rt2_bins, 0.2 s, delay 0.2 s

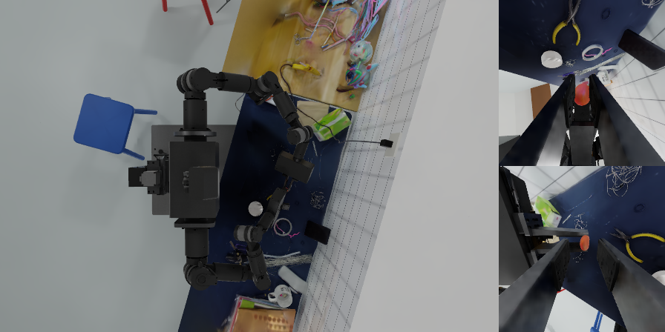R 367 -82 202, 42 47 -78, -19 -79 -58, 30. L 388 -57 171, -20 -79 -58, 88 -41 25, 14. Camera 176 91 1990, 2 -3 -100, 100 -1 2

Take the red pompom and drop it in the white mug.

0 129 129 125 128 128 128 165 128 128 128 128 128 128 228
